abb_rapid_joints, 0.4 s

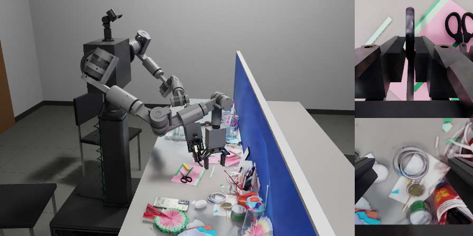R joints 150 -58 -118 -62 52 108 -90, 545 -379 160, 0 1 -100, 89 45 1, 74. L joints 30 109 -17 -44 -45 50 -17, 459 -159 83, 22 -45 -87, -90 -45 0, 10. Camera 504 -1778 917, -9 93 -34, 100 10 0
T_ROB_R: MoveAbsJ [150.0,-57.7,-117.7,-62.2,52.1,107.7,-89.9], vmax, fine, tool0;
T_ROB_R: g_MoveTo 73.7;
T_ROB_L: MoveAbsJ [29.5,108.6,-17.1,-43.8,-45.3,49.6,-17.4], vmax, fine, tool0;
T_ROB_L: g_MoveTo 9.6;

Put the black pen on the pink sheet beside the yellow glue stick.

T_ROB_R: MoveAbsJ [149.9,-57.8,-117.7,-62.3,52.1,107.9,-89.5], vmax, fine, tool0;
T_ROB_R: g_MoveTo 74.2;
T_ROB_L: MoveAbsJ [30.2,109.0,-16.4,-42.0,-45.3,47.7,-17.0], vmax, fine, tool0;
T_ROB_L: g_MoveTo 0.0;
